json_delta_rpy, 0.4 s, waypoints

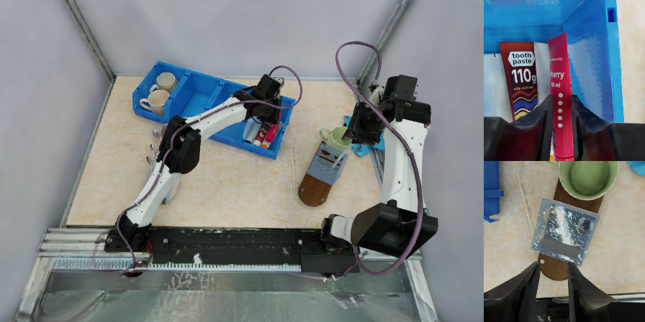R 262 -348 241, 53 4 -85, -23 -96 -19, 29. L 445 -153 92, 51 -50 -70, -43 -85 29, 17. Camera -184 -14 874, 49 -1 -87, 1 -100 2

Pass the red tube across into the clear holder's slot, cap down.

{"right": {"position": {"x": 28.0, "y": 121.2, "z": 48.9}, "rotation": {"roll": 32.6, "pitch": 11.6, "yaw": 4.7}, "grip": 0.52}, "left": {"position": {"x": -53.8, "y": 36.9, "z": 133.0}, "rotation": {"roll": 6.2, "pitch": -27.1, "yaw": -12.0}, "grip": 0.00}}
